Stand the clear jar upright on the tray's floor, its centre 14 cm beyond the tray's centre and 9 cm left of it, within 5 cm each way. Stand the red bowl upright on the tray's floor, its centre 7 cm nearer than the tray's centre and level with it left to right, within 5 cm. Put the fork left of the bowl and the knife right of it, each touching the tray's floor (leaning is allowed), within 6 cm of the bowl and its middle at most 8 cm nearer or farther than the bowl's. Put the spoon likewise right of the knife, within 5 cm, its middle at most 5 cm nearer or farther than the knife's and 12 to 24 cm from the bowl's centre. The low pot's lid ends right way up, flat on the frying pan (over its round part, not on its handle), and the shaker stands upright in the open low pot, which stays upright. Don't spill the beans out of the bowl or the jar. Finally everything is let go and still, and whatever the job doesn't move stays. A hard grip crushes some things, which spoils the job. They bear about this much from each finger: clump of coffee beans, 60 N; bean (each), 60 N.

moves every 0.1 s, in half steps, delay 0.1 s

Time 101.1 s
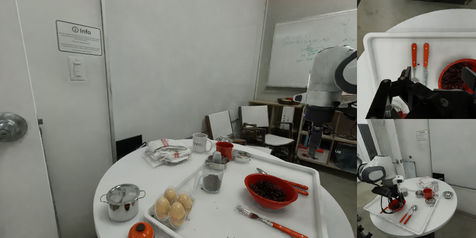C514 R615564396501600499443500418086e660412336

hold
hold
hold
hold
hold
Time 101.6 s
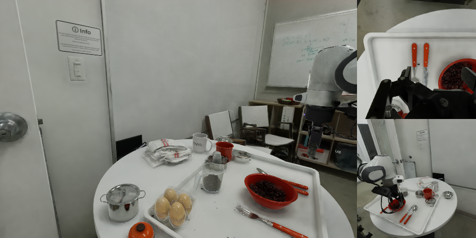C514 R615564396501600499443500418086e660412335

hold
hold
hold
hold
hold
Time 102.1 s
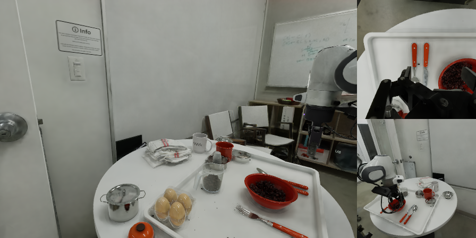C514 R615564396501600500443500418086e660412335

hold
hold
hold
hold
hold
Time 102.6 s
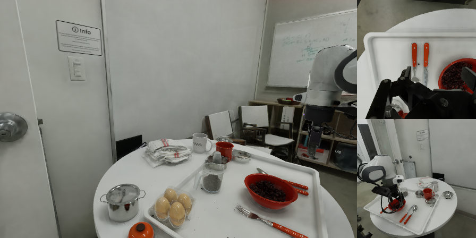C514 R615564396501600500443500418086e660412335

done
